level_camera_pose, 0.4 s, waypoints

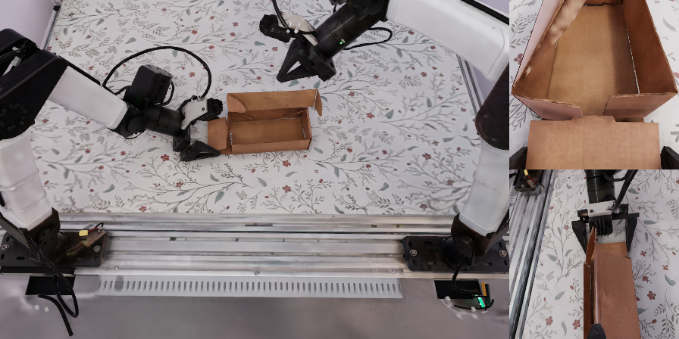R 63 542 467, -69 70 -17, -7 18 98, 0. L -81 731 451, 82 57 6, 8 -1 -100, 94. Camera 750, 2 90 45, 100 -2 0
R516635367431570483493518598000 L480683363582557506508499400094

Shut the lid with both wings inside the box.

R516635367431570483493518598036 L480683363582557506508499400070
